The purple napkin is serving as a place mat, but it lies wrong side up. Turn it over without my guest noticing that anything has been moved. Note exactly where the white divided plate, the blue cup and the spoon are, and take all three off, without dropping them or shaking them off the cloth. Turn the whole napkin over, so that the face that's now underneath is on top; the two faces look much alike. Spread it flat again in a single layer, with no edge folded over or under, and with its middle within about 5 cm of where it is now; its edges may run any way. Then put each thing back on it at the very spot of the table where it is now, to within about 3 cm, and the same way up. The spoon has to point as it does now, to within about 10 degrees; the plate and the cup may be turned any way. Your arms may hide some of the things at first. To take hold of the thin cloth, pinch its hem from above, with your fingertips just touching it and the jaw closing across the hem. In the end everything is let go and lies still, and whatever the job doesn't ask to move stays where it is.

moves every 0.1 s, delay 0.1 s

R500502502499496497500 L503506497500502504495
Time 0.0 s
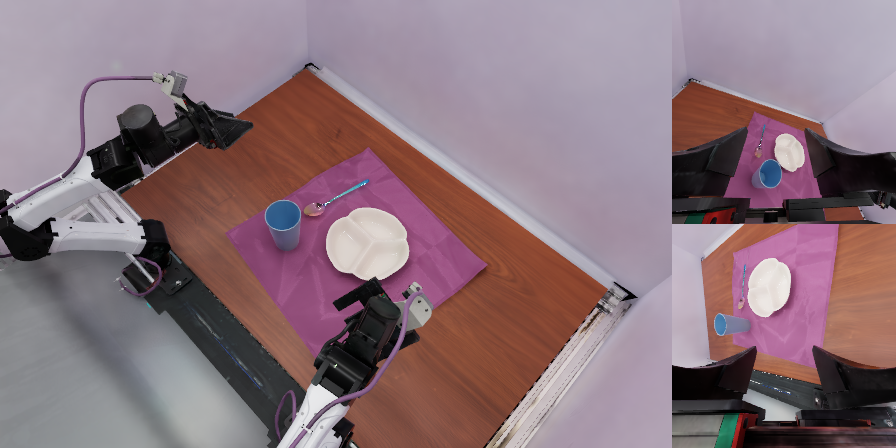C559 R518743347528562573559549436088 L452701437576495565555452432087

R500505504498493495500 L505513493500504509495
R501509508497487490491 L509523488499507516485
R502511511496482486491 L512530483499510521489
R503510515496478483487 L513532479500512524482
R503508518497475480493 L512529477500514524489
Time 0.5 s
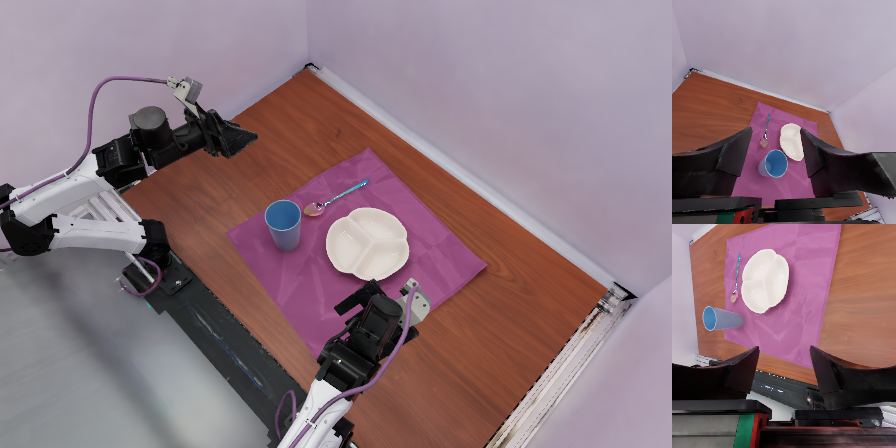C559 R518748348524565572566543439078 L455710435578509562559459431071

R503506520498474479489 L511527476501514524481
R503506520499473478493 L511528476501515525488
R504505520499473478489 L510527476501515525481
R504505520499473478493 L510527477500515525488
R504506520499472479489 L509528477500514525488
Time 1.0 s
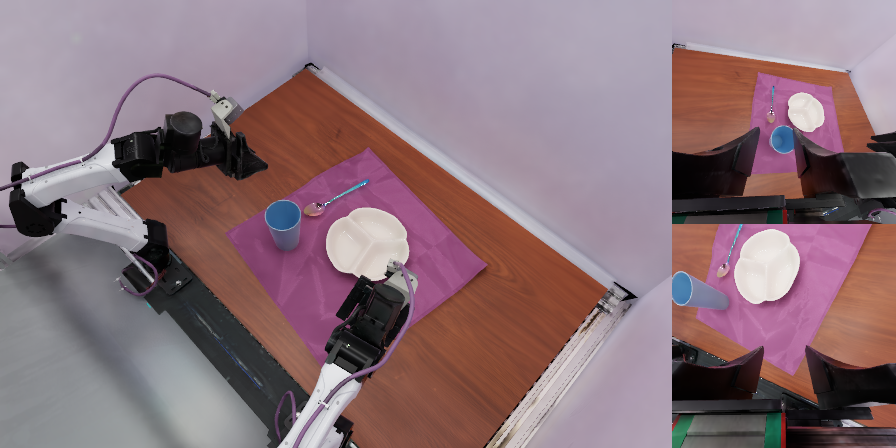C559 R518754352516568572587525458063 L461724428580537548558477422045

R503506519499472479493 L509528476500514524495
R503506519500472479489 L509528476500515524500
R502506520500472479493 L509527477500514524500
R502507520500472479489 L509526478499514524500
R502507520499472479493 L510526477499514524500
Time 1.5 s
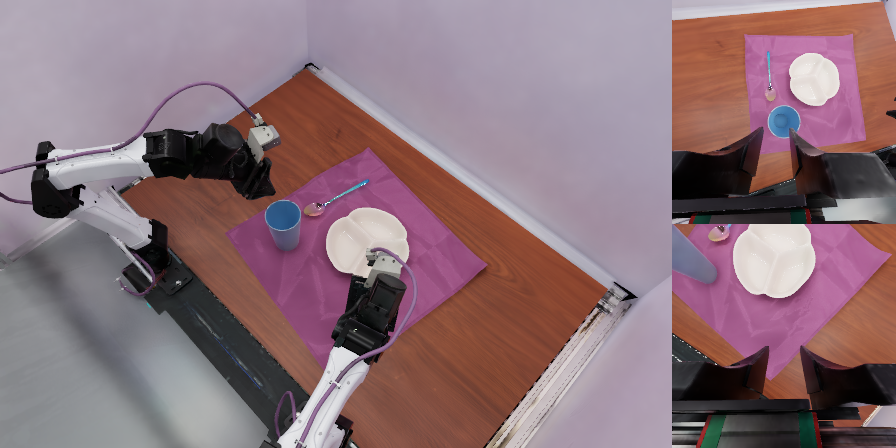C559 R519759357507571570599505485047 L466739420569563535549494413037

R503507520499472479489 L509526477499514523500
R502507520499472479493 L509527477499515524500
R503506520500473479493 L508525478499514522500
R503505521500473479500 L507523480499513521500
R503505521500473480500 L505516483499511517500
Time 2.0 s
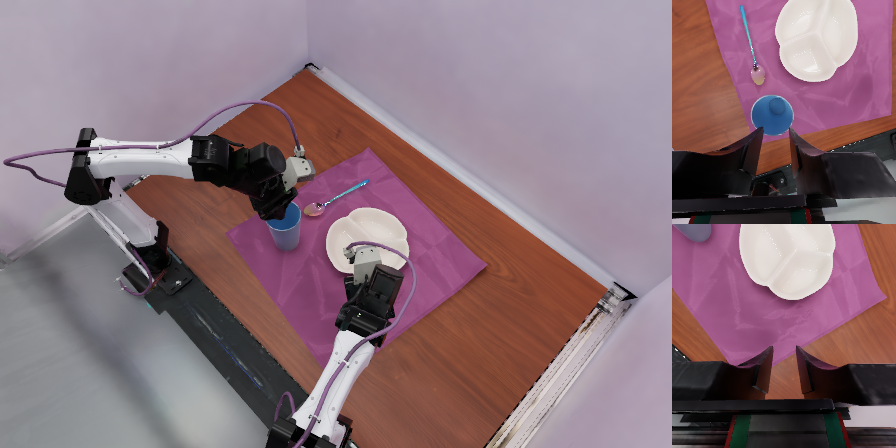C559 R520765361501575566598486515034 L471752412551583524535506407037

R503506520499473480500 L503510486499509514500
R504505520499473480500 L501501490499506508500
R504503522500473479500 L499496493499504504500
R505501523501473479500 L498493495499503501500
R506500524501473478500 L499492496
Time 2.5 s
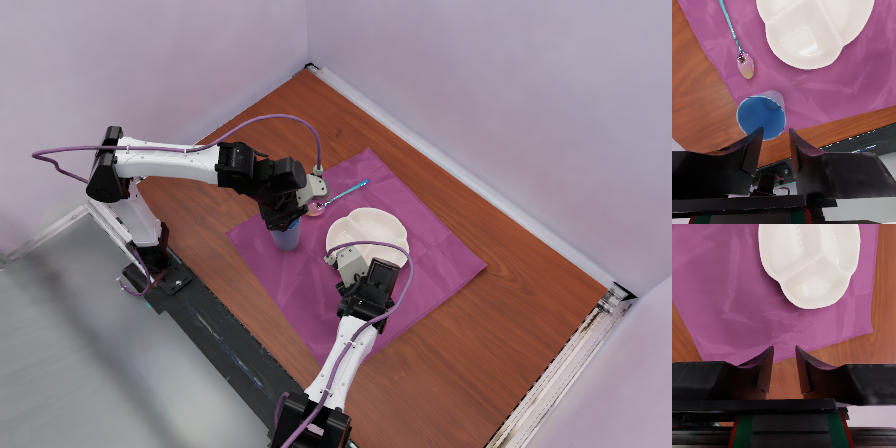C559 R520772365495580559585472545034 L472758409539590520527509404037

R508499524501473478500 L500491496
R508498525501473478500 L500492496
R508497526501474478500 L501492497
R509495528502474478500 L500494497
R509494529502474478500 L500497499
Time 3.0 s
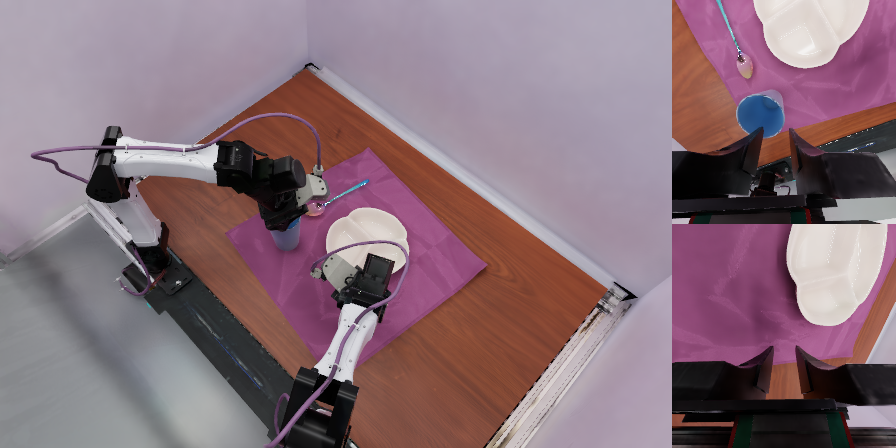C559 R520779368492586551561463570034 L472757408540590519526509404037

R509494528502473478500
R509494528501474479500
R508494526502476481500
R507492525503480483500
R506491522503483485500
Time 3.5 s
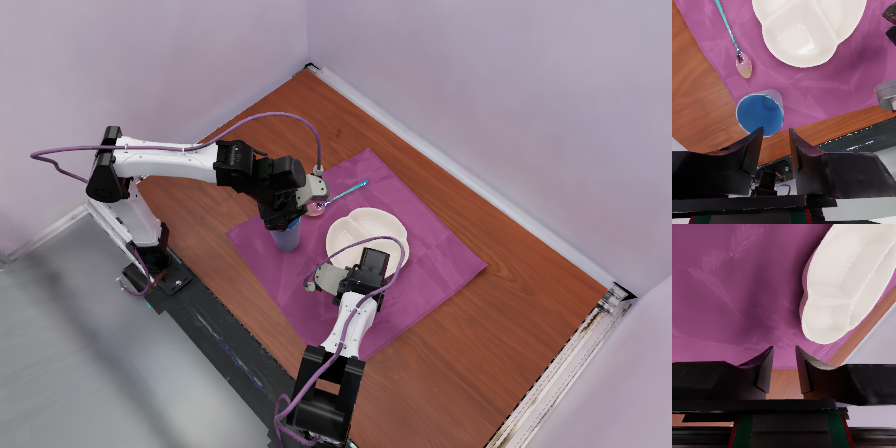C559 R522784372494589545531459586034 L472756408540590518525509404037

R505490522503484486500
R505491521502485487500
R506489520503488490500
R505489519503490490500
R505489519504490491500
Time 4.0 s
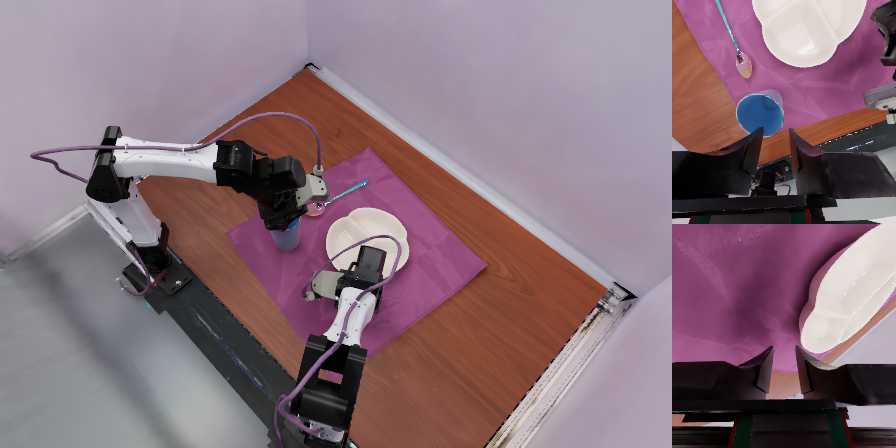C559 R522786375496591542512459590034 L472756408540590518525509404037

R504488518504492492500
R504487517504494494500
R503486515504496495500
R503485515505497496500
R503486514505498496500
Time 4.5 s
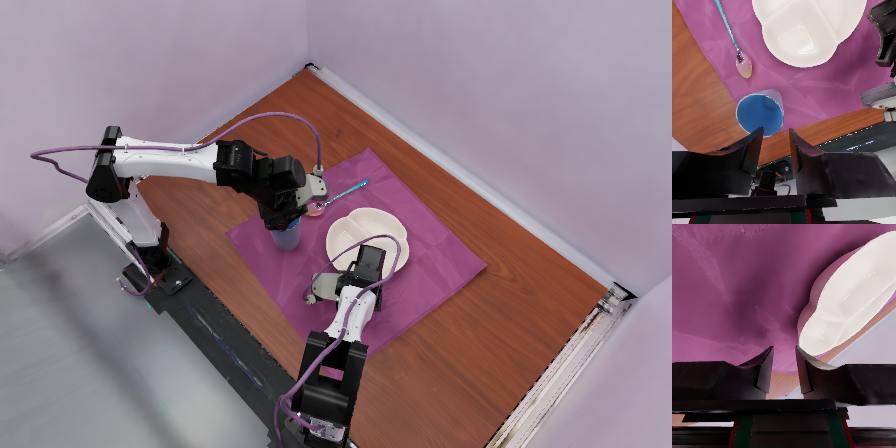C559 R523787376498591541505459591034 L472756408540590518525509404037

R502486514504498497500
R502487512504499497500
R502491509503499498500
R501498502
hold
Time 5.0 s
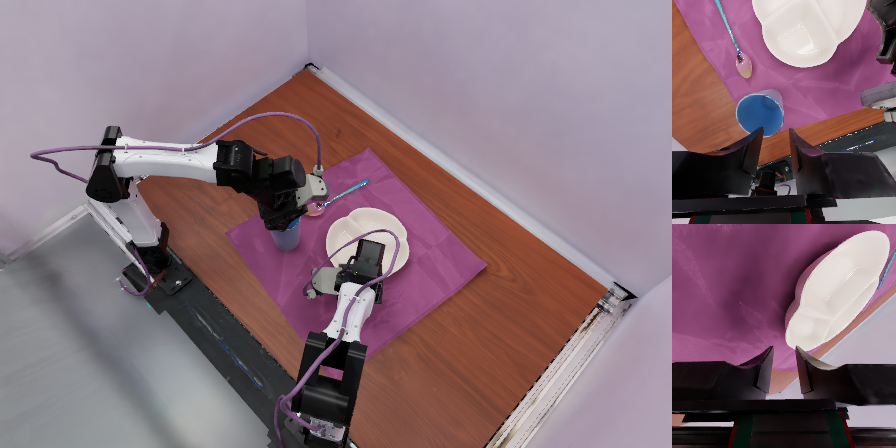C559 R524783380500589545502455589034 L472756408540590518525509404037

R500501498
R500501498
R500501498
R500502498
R500501498
R500502498
R500502498
R500501499
R500502499
R500501499
R500501499
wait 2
R500502498
R500501499
R498505506499499500500 L499511498
R496509512499498500500 L499520497
R496509512 L498522497
R496508515 L498526497
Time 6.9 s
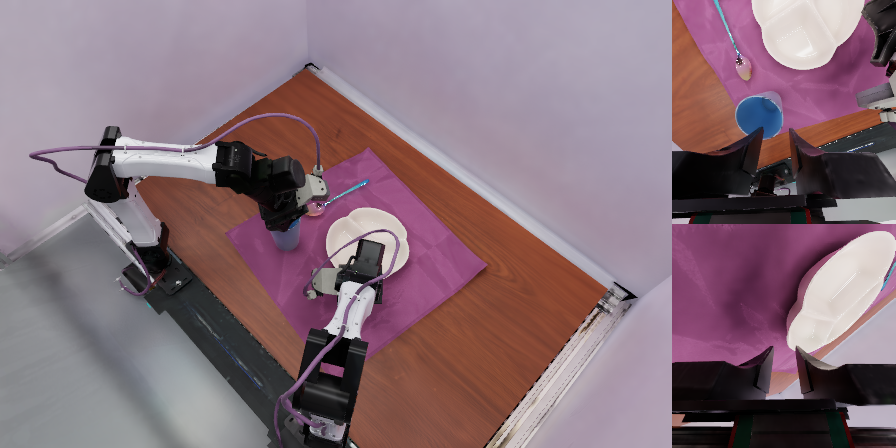C559 R523785380499590543501457590034 L472758408541589518525508404037

R498503517503498500500 L501524498
R499502518503499500500 L502524498
R500502517503499500500 L501524498
R499500516503499499500 L500522499
R500497516504499499500 L500521499
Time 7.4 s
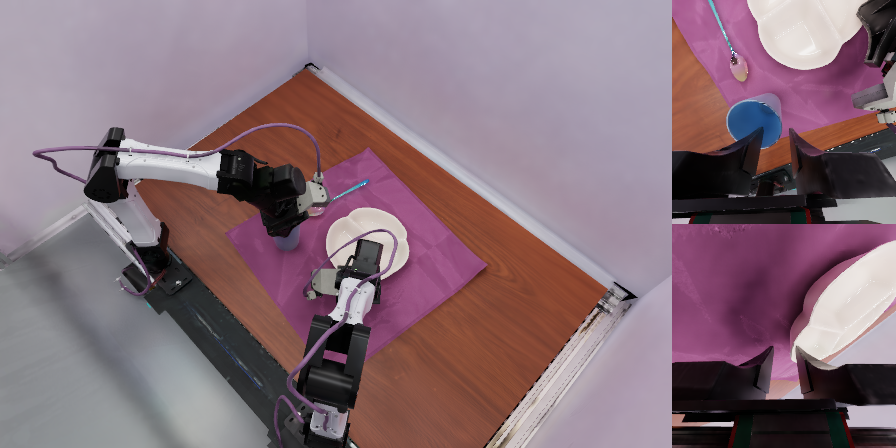C559 R523790382498591541501459591034 L473764408542589518525508404037

R499497515504499499500 L499521499
R499498514503499499500 L499521499500500503500
R499499513 L498522500500500504500
R499498512 L498520499500500504500
R499496511 L497519499500500505500
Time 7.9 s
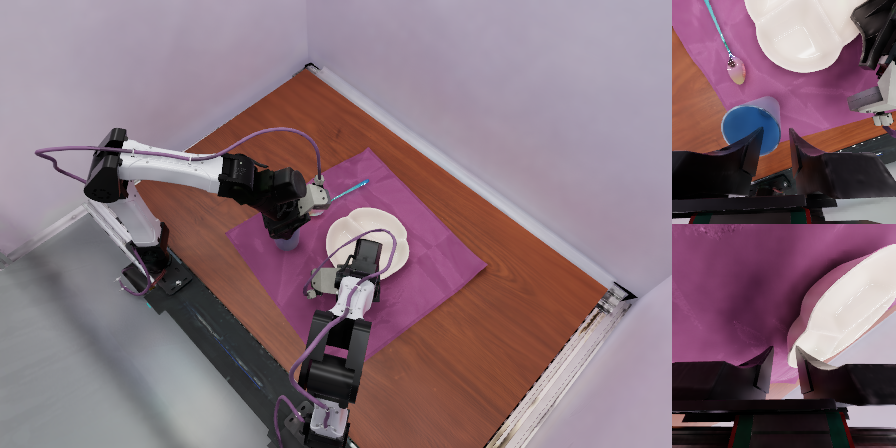C559 R523792384498591542500458591034 L474766408544588518525508404037

R500494511502500500466 L496518499500500505463
R500493510503500500466 L495518499500500506463
R499494510502500500478 L494518499500500506476
R499498505500500500494 L494518500500500506500
R499498505500500500494 L494517500500500506500
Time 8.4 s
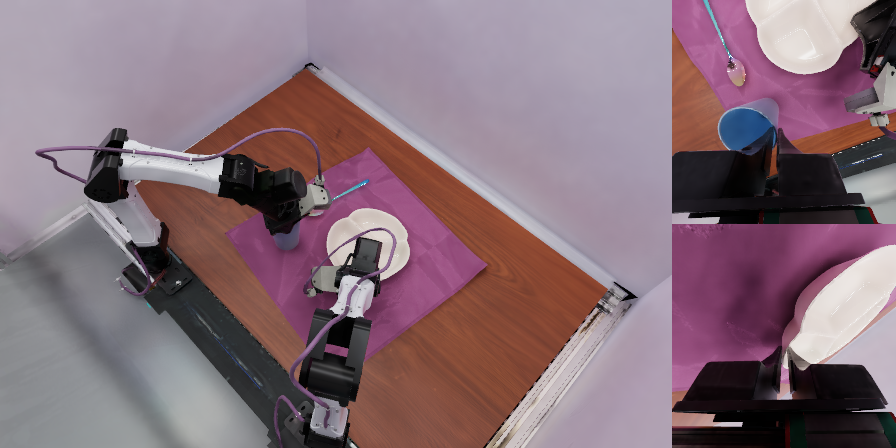C559 R523791385498590544499456590007 L475766408545588518525507404004

R499498504500500500494 L494516500500500506500
R499498502 L493515500500500506496
R499498500 L493515500500500506496
L493514500500500506496
L493514500500500506496
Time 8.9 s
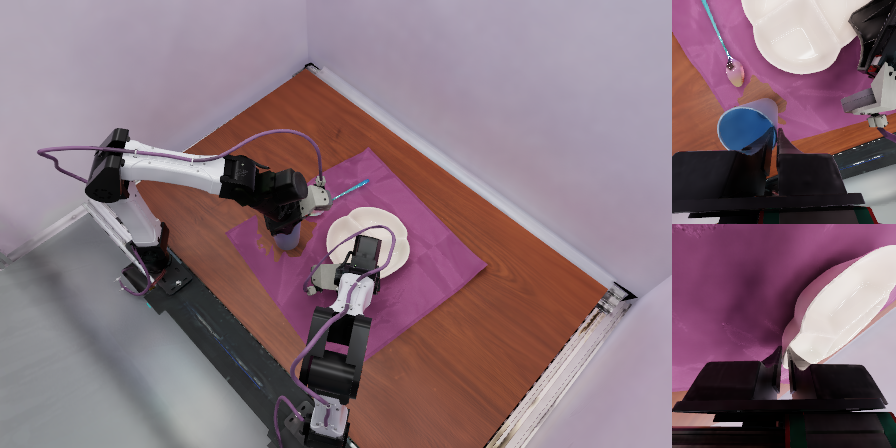C559 R523791387499590544499456590007 L475767408544588518525507403005

L493514500500500505496
L492514500500500505496
L492514500500500506496
L492514500500500506496
L492513501500500506496
L492513501500500506496
R501486499504500499494 L492500502501500501496
R503473498508500498494 L492487504501500497496
R508455493514501496494 L493470511501499490496
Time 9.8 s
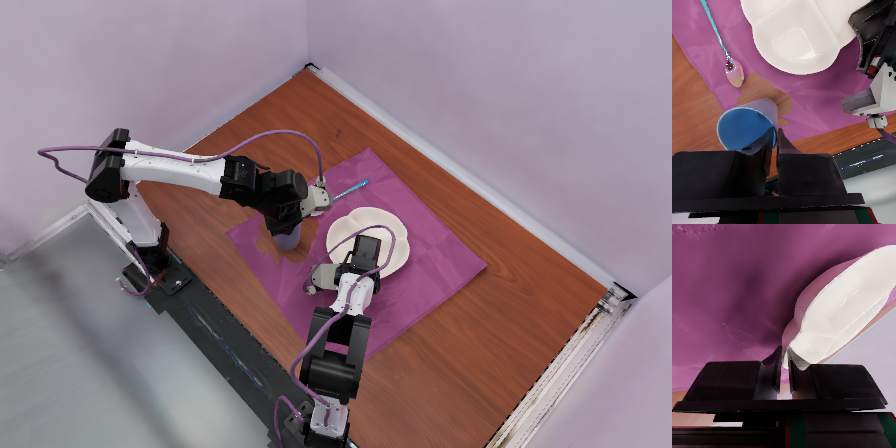C559 R523791386499590543499457590007 L475767408545588518525507403005

R515441490520503495494 L494454518502499484496
R524450484519508494494 L497455531502495485496
R532466480514512496494 L500462541502491489496
R535485476508515497494 L503475547501489494496
R526497482504512498494 L506482533501493496496
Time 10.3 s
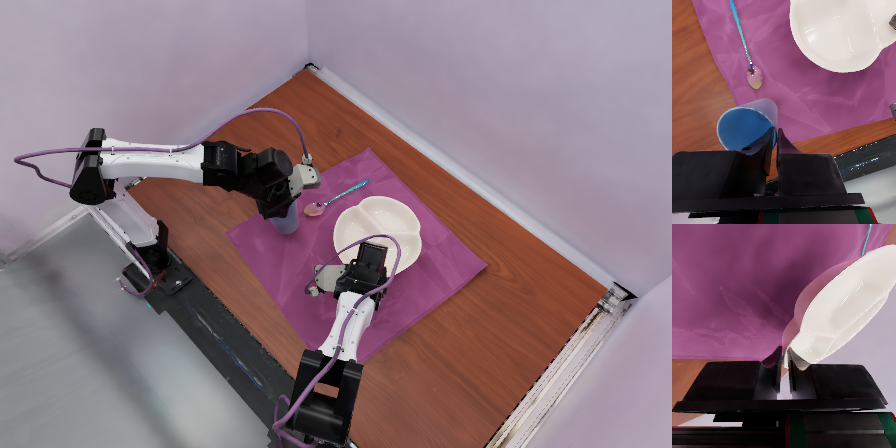C559 R527775380505583556503444583007 L472759417552582523533506406005

R527498479504513498494 L508483532501493497496
R530494478506514498494 L507484534500493497496
R536491473507517497494 L508484543500491497496
R530490480507514497494 L506485536501492497496
R530491481507514497494 L505485536501492497496
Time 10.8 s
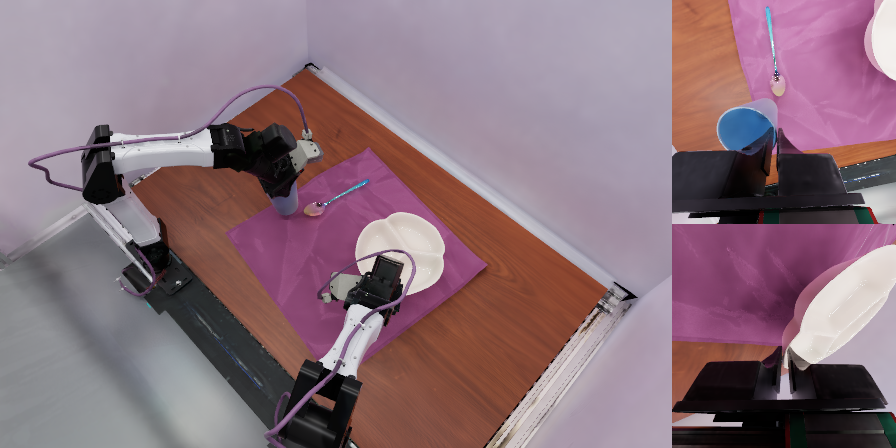C559 R537776370514584552518446582007 L473758432548583530545506411004

R531493480506514497494 L506485536501493497496
R536495473506517497494 L508483544501491497496
R530494479506514496494 L506484538502492497496
R529493479506513496494 L505485537502492498496
R530492479506514496494 L504485537501492498496
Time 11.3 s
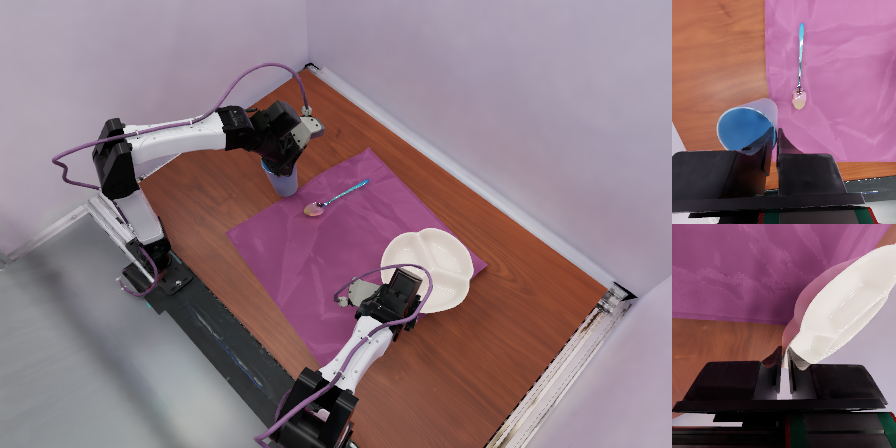C559 R546776361524584549532445577007 L473758446543583535556506418004

R536493473506516496494 L506484545502490498496
R530493478506514496494 L504485538502492498496
R529494478506513495494 L502486538502492498496
R530494478505513495494 L502486538502491499496
R536493473506516495494 L503484546502489498496
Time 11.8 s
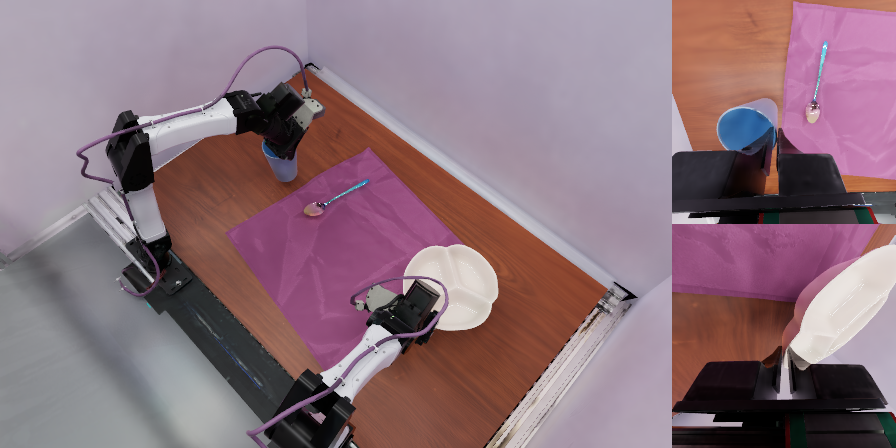C559 R555776351531584545544445571007 L474758459538584539565506424004

R532492479506513494494 L502485538502491498496
R532492479506514494494 L499487538502490499496
R534493479505514494494 L499487537502490499496
R538493475505516494494 L501485543502488499496
R538502476503515496494 L501496539500489501496
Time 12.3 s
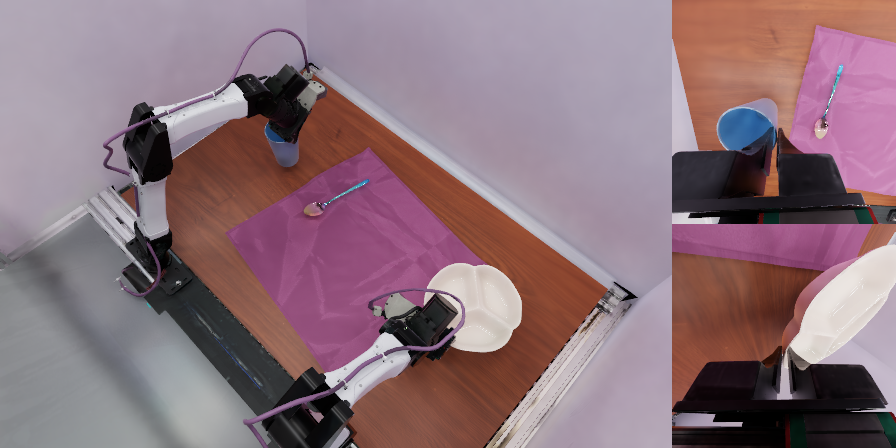C559 R564776341538584539557446562007 L476758473534584543572506431004

R534511483501512498494 L497507533498490503496
R527506494502507497494 L496506519499493503496
R523506501502504497494 L496509509498496504496
R522502506503502496494 L497505505499497503496
R522503507503502496494 L498504506499497502496
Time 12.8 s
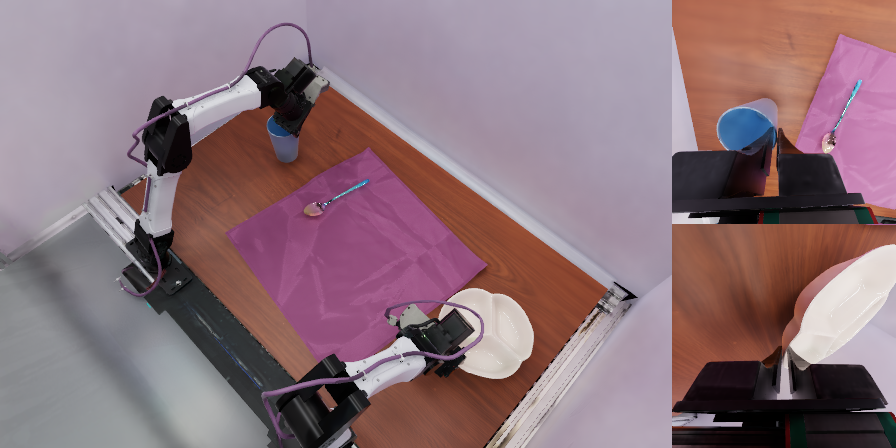C559 R568785333535589529568454558007 L476765481526587541577507437004

R522499508504502495494 L499500506
R522496508505502494494 L499500506500497501496
R523493509505501493494 L498503505500497502496
R524494510505501493494 L498506505499498502496
R523493509505501493494 L497506505499498502496
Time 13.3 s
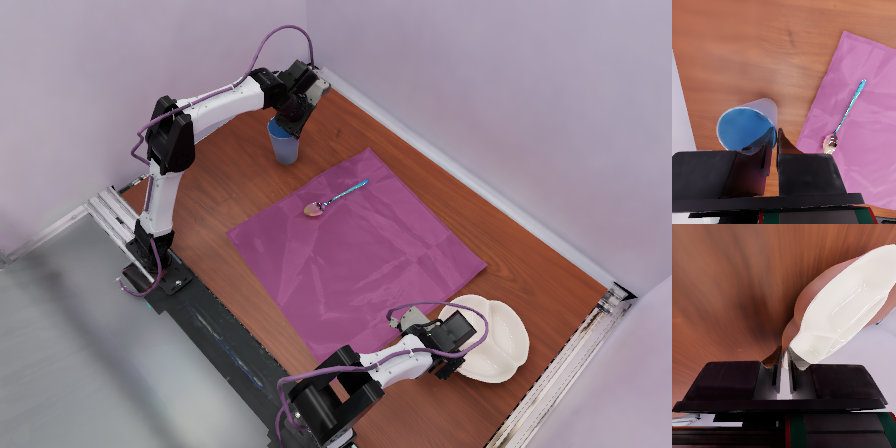C559 R568790332531592526570460559007 L476767482525588541577507437005

R520495508505501494494 L497509504498498503496
R517497506504501495494 L497512504498498503496
R517500505503501496494 L497515504497498504496
R516501504502501497494 L496517503497498504496
R514501503502501497494 L496517503497498504496
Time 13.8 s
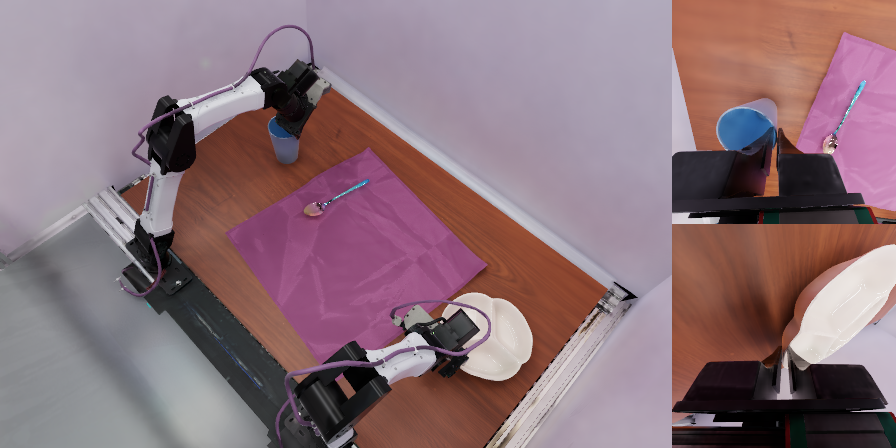C559 R570791334532591527570459558007 L476767482525588541577507437005

R511500501502501498494 L495516502497498504496
R509500500502501498527 L495516502497498504533
R509500500502501498527 L495516502497498504533
R509500500502501498524 L495516502497498504529
R508500500 L495504501499498502500
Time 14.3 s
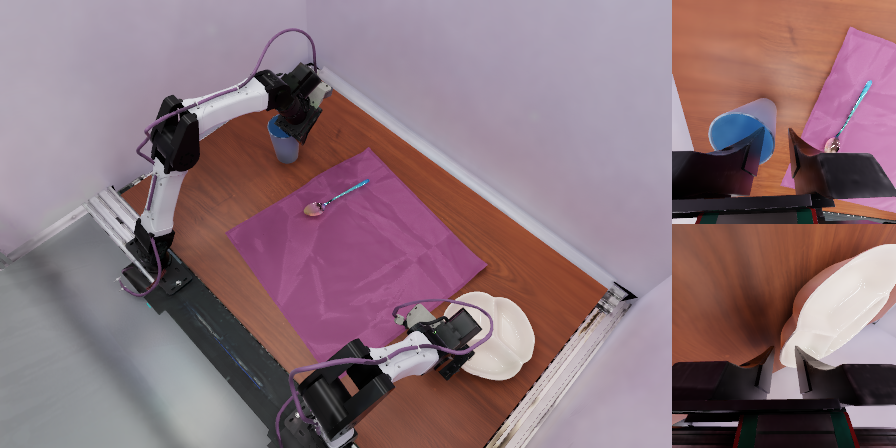C559 R571791334532591527570458558032 L476772482522590539577508437035

R507500500 L496491501
R504500501 L498488500
R502500502 L499488500
L500488500
L501488500
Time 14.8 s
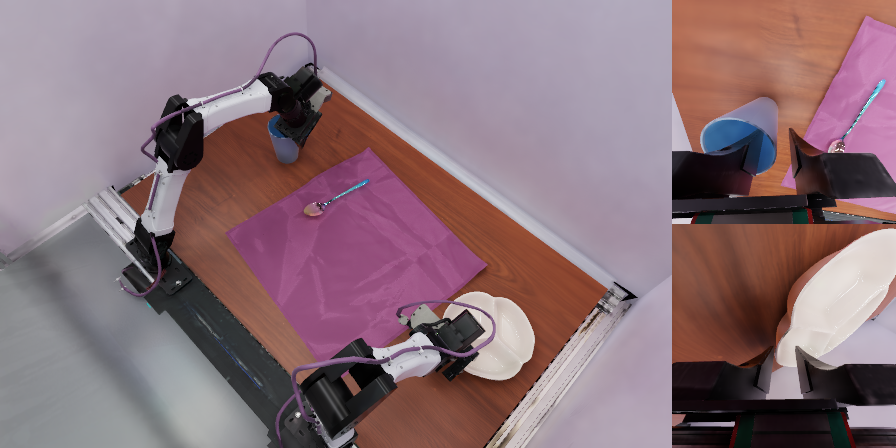C559 R574791334534590528570456556033 L475775483519591537578509438036

L501488501
L502489501
L502490501
L502494501
L502498501
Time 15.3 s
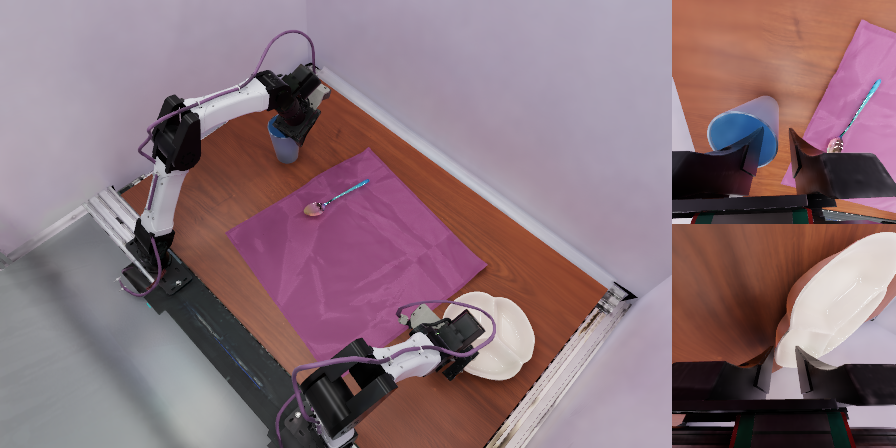C559 R574791335534590528570456556033 L475772482520590539578509438036

L502501501
L502501501
L502501501
L502501501
L502501501
L501502501
L501502501
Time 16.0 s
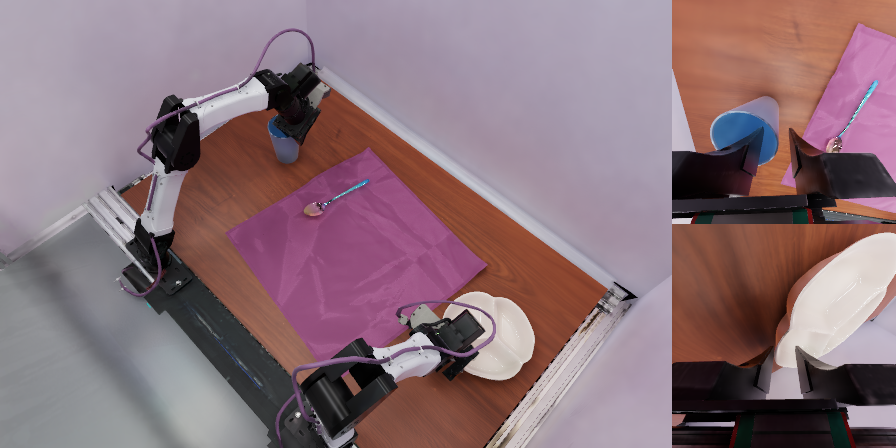C559 R574791335534590528570456556033 L475771483521590539578509438036

L501503500
L501503500
L501503500
L500503500
L500503500
L500502500
L500503500
L500502500
L500502500
L500502500
L500502500
R494490495 L500488500
R490479492 L500474500
R493464499 L502455496499501501500
R499451508500501500500 L502445491497501502500
R510458522 L504471475493504506494
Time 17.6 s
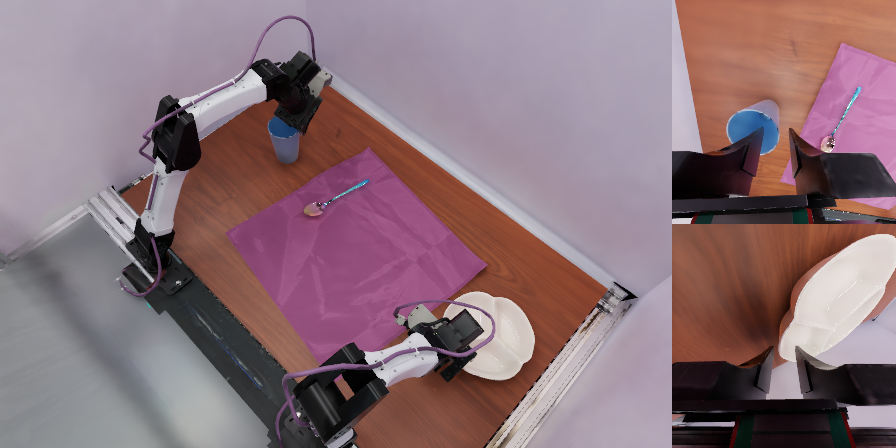C559 R572786334533590527570457557033 L478760485525587543579508439036

R513473528499502502500 L505502460488507510494
R511491531497502505500 L507531446484510514495
R505504520496503507500 L507534454485509512500
R507503520496504505500 L510532460488507509495
R509499523497505503500 L510528465490506506495
